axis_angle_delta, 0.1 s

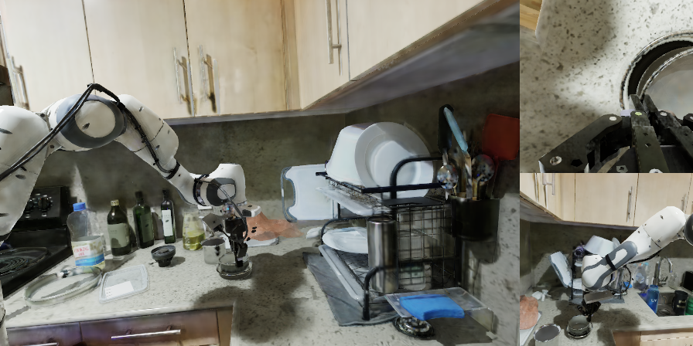R 636 66 60, 0 0 -100, 34 94 0, 6. Camera 80 -650 467, 69 72 -11, 71 -70 -7

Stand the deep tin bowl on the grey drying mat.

position: 0.1 0.1 3.9; rotation: -0.12 -0.97 0.21 0.3; gripper: 0.0
